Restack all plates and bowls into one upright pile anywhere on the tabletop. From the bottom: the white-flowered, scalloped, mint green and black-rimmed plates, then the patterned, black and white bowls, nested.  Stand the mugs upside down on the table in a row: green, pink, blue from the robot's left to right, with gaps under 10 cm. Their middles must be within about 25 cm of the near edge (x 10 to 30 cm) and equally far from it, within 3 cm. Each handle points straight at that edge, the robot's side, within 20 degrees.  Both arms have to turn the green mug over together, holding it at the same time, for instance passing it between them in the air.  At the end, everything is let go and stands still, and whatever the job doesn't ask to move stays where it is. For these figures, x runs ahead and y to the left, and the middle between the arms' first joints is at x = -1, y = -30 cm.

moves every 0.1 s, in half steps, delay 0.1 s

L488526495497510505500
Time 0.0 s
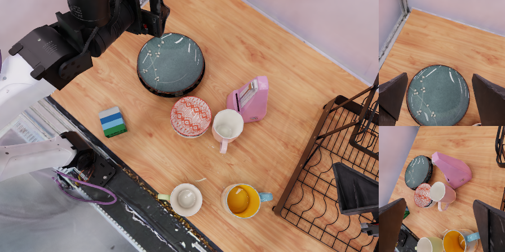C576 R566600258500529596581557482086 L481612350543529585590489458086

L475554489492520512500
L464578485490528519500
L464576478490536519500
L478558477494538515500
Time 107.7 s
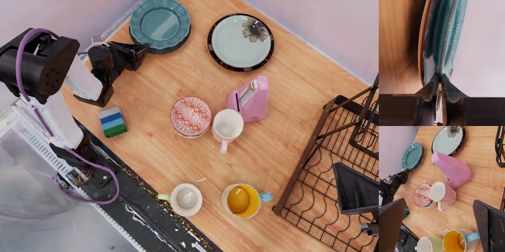C576 R566600258501529596581557482086 L467679367541531586510405529004

L500510500
L499512498
L499514498
L500514497
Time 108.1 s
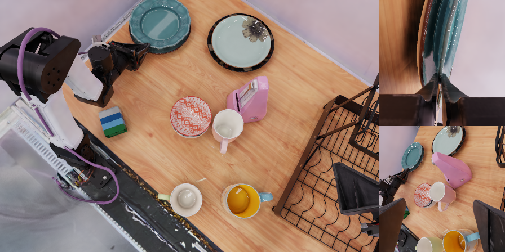C576 R566600258501529596581557482086 L467679367541530586510405528004

L500512497496500501514
L500506497497500500514
L499506498497500500513
L496524495490500503500
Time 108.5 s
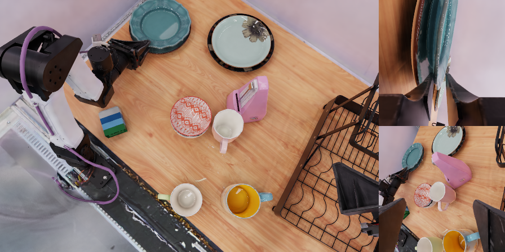C576 R566600258501529596581557482086 L467676368542525587508403523017

L495532494485498504500
L496532493485498504500
L496532493485498504500
L495530494485498504500
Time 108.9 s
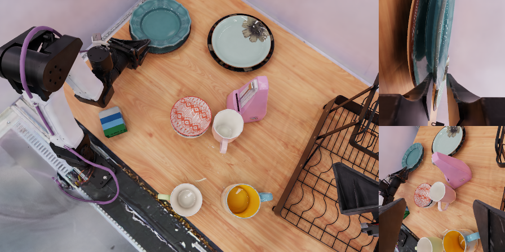C576 R566600258501529596581557482086 L467677368543526587509403524017

L493526495488498505500
L495518497493498504500
L497508497
hold
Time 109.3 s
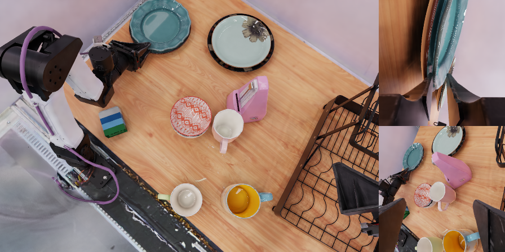C576 R566600258501529596581557482086 L467680367542530585510405529017

hold
L497500500486500509500
L499500498473500515500
L499500498461502522500
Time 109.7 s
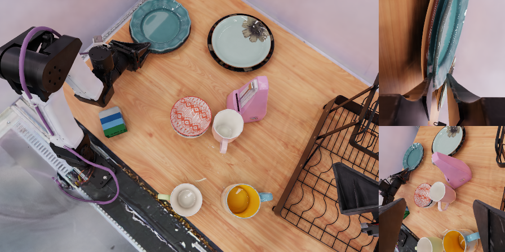C576 R566600258501529596581557482086 L467679367542534584511406533017

L499502498455502527500
L494512490452502530500
L489524475450504531500
L479520447461504525500
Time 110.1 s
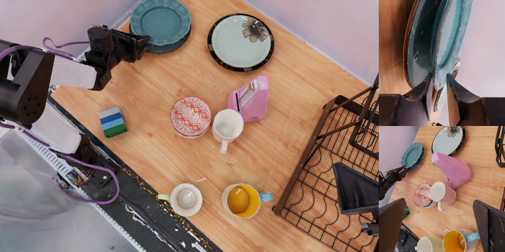C576 R566600258501529596581557482086 L467675370537552577520414548018

L474510428473504517500
L506502422483506511500
L537506425488508507500
L550532429484510508500
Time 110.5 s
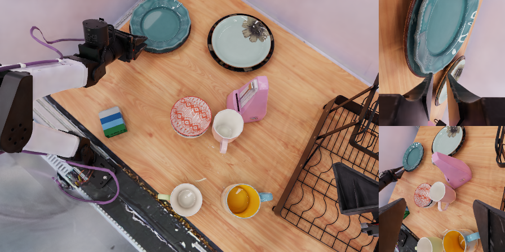C576 R566600258501529596581557482086 L468669364536555575524417550018

L560542434482508507500
L559536446485504507500
L567528452490504506500
L575522456490504506500
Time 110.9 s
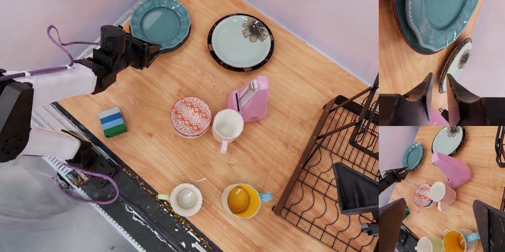C576 R566600258501529596581557482086 L479670357541558571528418551018

L576516466492502506500
L576512473494500505500
L576512473494500505500
L575516471494500505500
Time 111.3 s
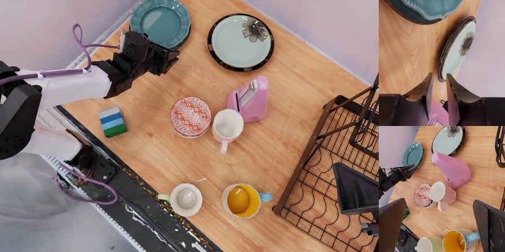C576 R566600258501529596581557482086 L495669351545557568530418549018

L573516473495500507500
L575516471495502507500
L575516471496502508500
L576516473496502508500
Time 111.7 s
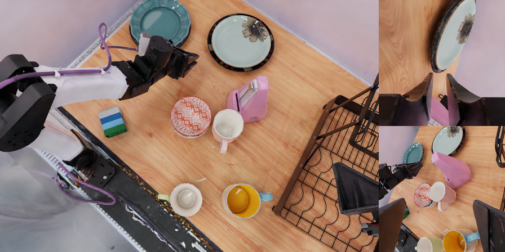C576 R566600258501529596581557482086 L509667347549556567531417547018

L573526481495502509500
L565536490495500509500
L553542498495500509500
L541544499496498511500
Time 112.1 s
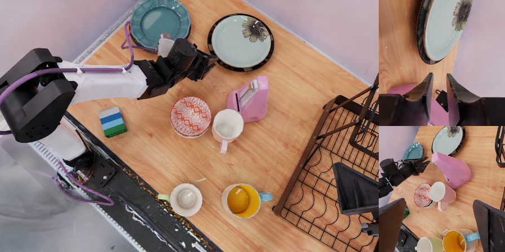C576 R566600258501529596581557482086 L522667345551556566532417546018

L523536496496500511500
L515534503496498508500
L506538508496498508500
L506544510495498509500
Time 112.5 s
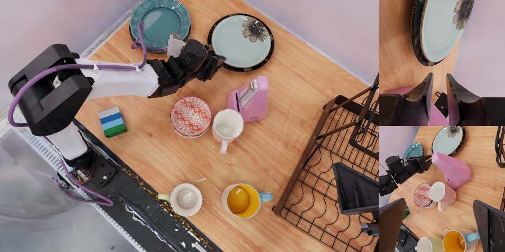C576 R566600258501529596581557482086 L526668346550556566532417546018

L505544512496498508500
L505536512498498507500
L505530512
L507528512
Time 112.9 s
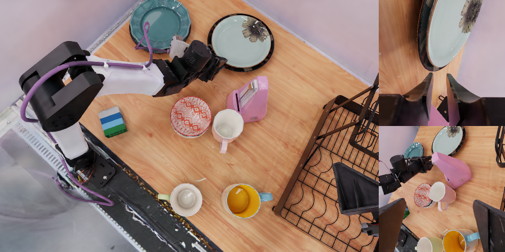C576 R566600258501529596581557482086 L527672347549558565534419547018

L506526513
L503524510
L498522507
L497518505
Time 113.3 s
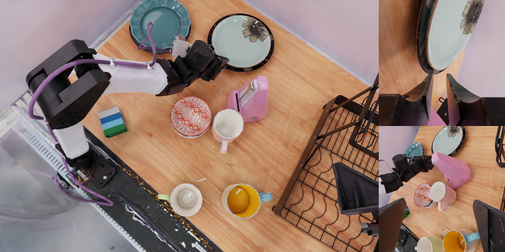C576 R566600258501529596581557482086 L529674348549558565534419547018

L497518505
L495518504
L494518505
L495518504
L495512504
L495506504
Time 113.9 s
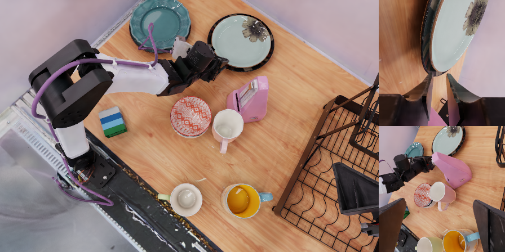C576 R566600258501529596581557482086 L529676348548559564535419548018

L497500505
L498498504
hold
hold
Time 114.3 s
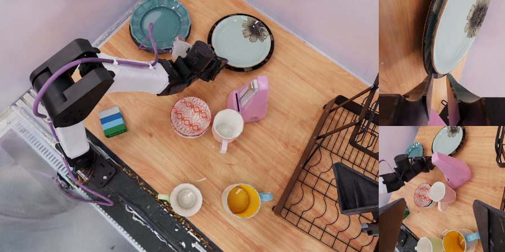C576 R566600258501529596581557482086 L528676348548559565535419547018

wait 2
L501506502
L503510503498502501500
L504514505
L505516506
L508516506496502501500
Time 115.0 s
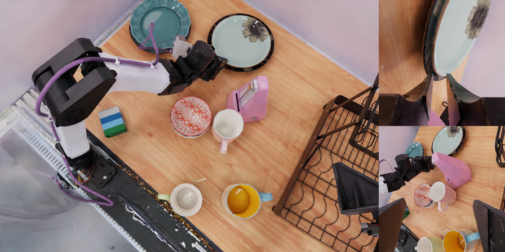C576 R566600258501529596581557482086 L528677349547560565536420547018

L508514506
L507508502
L503508497
L502508493
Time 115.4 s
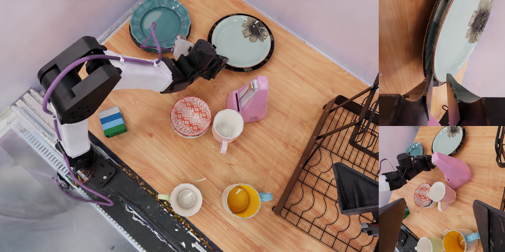C576 R566600258501529596581557482086 L529678351547560565536420548018

L502508493
L502508493
L502508493
L502506493
L501504494
L499504496
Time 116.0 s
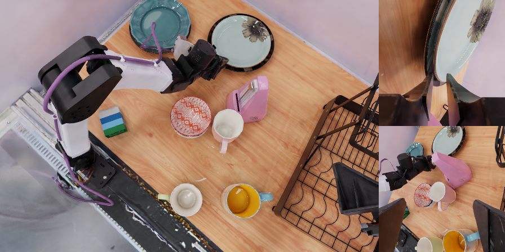C576 R566600258501529596581557482086 L529679350547560564536420548018

hold
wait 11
L503510503
L506518508497498503500
L510522515
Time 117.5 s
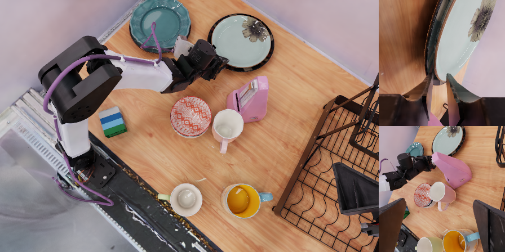C576 R566600258501529596581557482086 L529680350547561564537421549018

L518518521
L514514517
L509510511
L505508503
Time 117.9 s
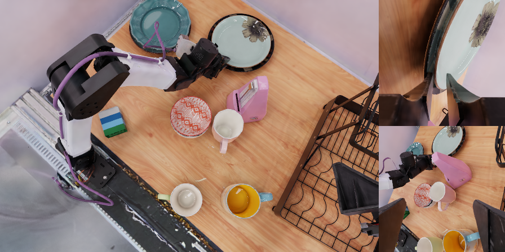C576 R566600258501529596581557482086 L531681353547561564536420549017

L504506502
L504506502
L504506502
L503506500500502503483
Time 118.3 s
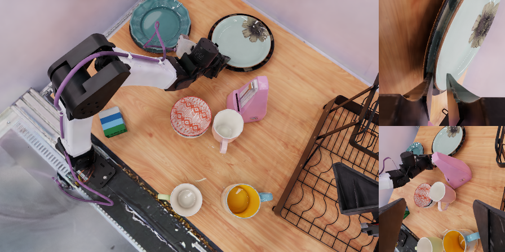C576 R566600258501529596581557482086 L531681353547561564536420549017

L502506499500502503483
L503500500500502500489
L504494502
L506494501
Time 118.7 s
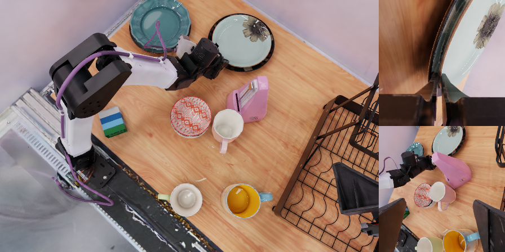C576 R566600258501529596581557482086 L531683353546562563537422550004

L504494502
L499480496501500502497
L494466490
L488462479
L481460471
L477460470
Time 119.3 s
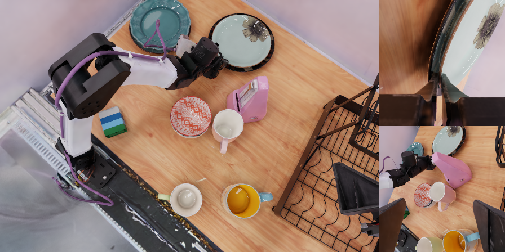C576 R566600258501529596581557482086 L530682353546563563538422551003

L480466473
L484468472503500495498
L487470472505500493498
L487468469506500492498
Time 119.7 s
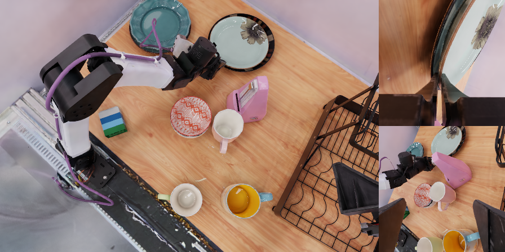C576 R566600258501529596581557482086 L527681351545564562539423551003

L487468469506500492498
L490468469506500492498
L493468472506500492498
L495468478506500492498
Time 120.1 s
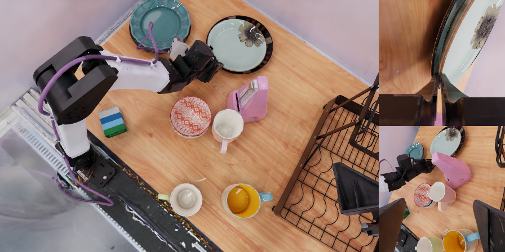C576 R566600258501529596581557482086 L526681348545564562539423551003

L499468483506500492498
L500468484506500492498
L500470484506500492498
L500470484506500492498
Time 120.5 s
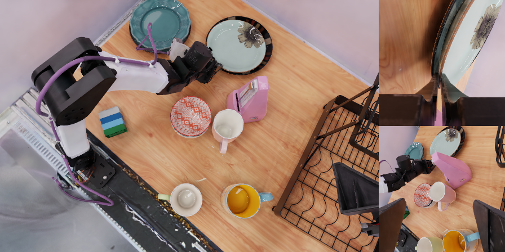C576 R566600258501529596581557482086 L525680348545564563539423551003

L503470487506500492498
L506472495505500493518
L510474502504500492518
L511478507504498492516
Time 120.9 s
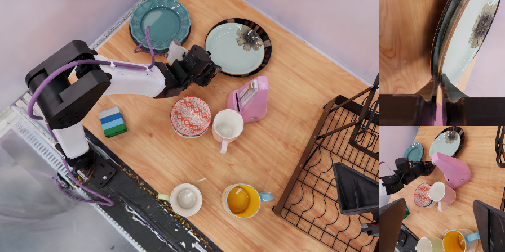C576 R566600258501529596581557482086 L525677345547562563538421549019

L504492507
L501502507
L501502507
L501502507
L501502507
L501502507
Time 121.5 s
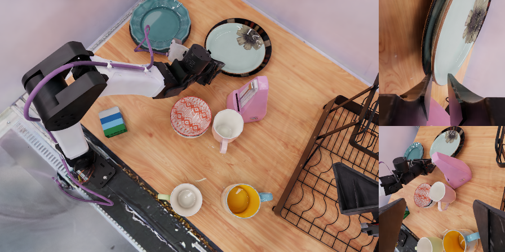C576 R566600258501529596581557482086 L525676345547561564537421548020

L501502507
L502504506
L501504504
L496514498
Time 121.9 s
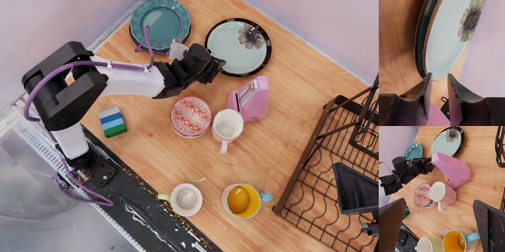C576 R566600258501529596581557482086 L526674346549558565533418547020

L495518497496502508500
L495518497496502508500
L495518497496502508500
L495516494496502508500
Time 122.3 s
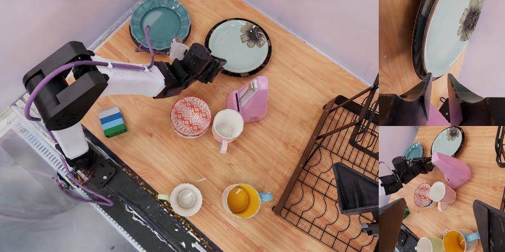C576 R566600258501529596581557482086 L527675346549558565534419548020

L494514492497502505500
L496510495
L497504497
L497504497
